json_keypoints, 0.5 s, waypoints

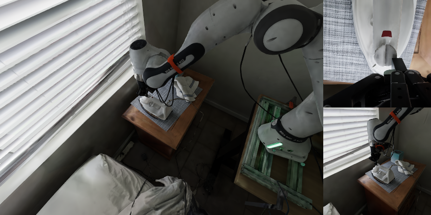R 701 114 142, 1 0 -100, 2 100 0, 0. Camera 367 494 818, 26 -45 -86, -86 -51 0
{"arm": {"points": [700.2, 113.2, 261.6, 701.3, 103.5, 141.6, 701.6, 123.7, 141.7]}}

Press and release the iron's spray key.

{"arm": {"points": [656.1, 113.5, 357.8, 655.1, 72.9, 237.8, 656.0, 154.1, 237.8]}}
